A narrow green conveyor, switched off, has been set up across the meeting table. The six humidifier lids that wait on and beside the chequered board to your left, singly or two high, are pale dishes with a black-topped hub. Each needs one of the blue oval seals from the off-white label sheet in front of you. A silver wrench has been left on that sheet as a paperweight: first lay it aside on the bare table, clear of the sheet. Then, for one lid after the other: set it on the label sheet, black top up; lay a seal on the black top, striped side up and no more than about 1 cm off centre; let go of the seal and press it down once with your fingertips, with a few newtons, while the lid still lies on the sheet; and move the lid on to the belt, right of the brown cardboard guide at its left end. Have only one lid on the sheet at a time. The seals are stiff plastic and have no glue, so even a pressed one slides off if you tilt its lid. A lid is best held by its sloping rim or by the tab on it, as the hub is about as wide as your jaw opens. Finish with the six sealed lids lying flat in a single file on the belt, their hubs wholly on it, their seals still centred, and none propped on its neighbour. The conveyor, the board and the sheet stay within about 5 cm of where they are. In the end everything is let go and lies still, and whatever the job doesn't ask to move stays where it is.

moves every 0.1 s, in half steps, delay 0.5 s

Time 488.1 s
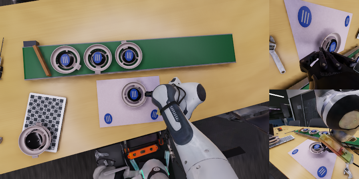C584 R535715257454589499411454499005e554577171

R512372510
R525354526
R555376566493500499495
R578410600491502498495
R597452627490502497495
R606486645488500498495
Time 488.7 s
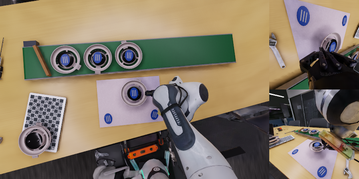C584 R535708259454589501411454497005e554576167

R606508655486500499495
R606518660486498499495
R601518654486498499495
R597514647487498497495
R586522628487498497495
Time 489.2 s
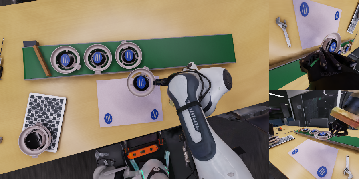C584 R544688274453588505412453496005e556576166

R577528610487498497495
R559542580487500497495
R545552555488500495495
R530552530488500495495
R520546511488500495495
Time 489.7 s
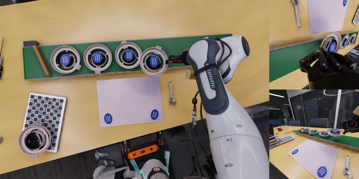C584 R559689301453588504412453496005e562588189

R516536503488500495495
R514528499491500495495
R513524497491502495495
R513522497493502496495
R514516499494502495495
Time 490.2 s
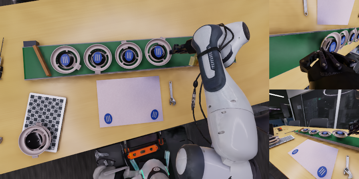C584 R566697314452588502412452496005e566601202

R516512500494502495495
R516506500495502493495
R516504503497502495495
R516504503497502495495
R516504500497502495495
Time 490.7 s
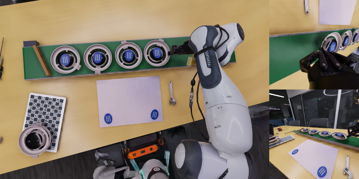C584 R565702314452588500412452497005e566604204

R514504501495502496495
R512504502495502496495
R509502502
R506500499
R503500497
R499500494
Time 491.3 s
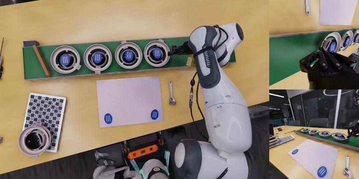C584 R566703314453588500412453497005e566605205

R498500493
R498500493
R498500493
R498500493
R498500496
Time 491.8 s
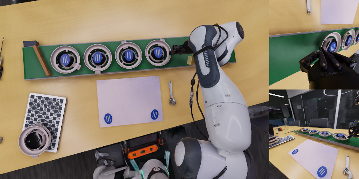C584 R567703315454589500411454498005e566606205

hold
hold
hold
hold
R498500499500500500535
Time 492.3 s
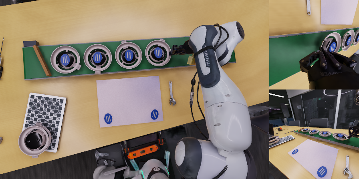C584 R568703315454589499411454499005e567606206

R498500499500500500535
R498500499500500500534
R502498501500500500525
R512480502501500498516
R522462502501500498507
R522432492
R521406481
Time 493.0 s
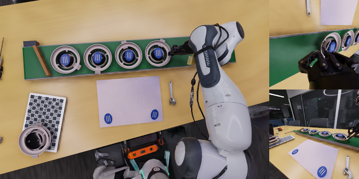C584 R567703314454589498411454499019e567606205

R474414450
R430430422
R385460395
R357482377
R350494371
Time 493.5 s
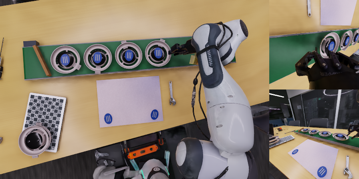C584 R569699314454589498411454498040e567604204

R351498367504506498500
R356498363506506499500
R359496366507508501500
R362496368507508501500
R365494371507510501500
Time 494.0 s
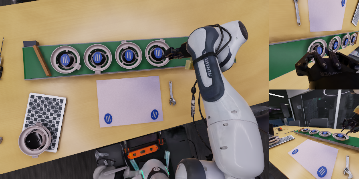C584 R551689301454588495412453497040e561591192

R366494374507510501500
R367496375507510501500
R369496376507510501500
R370496378507510501500
R373496380507510501500
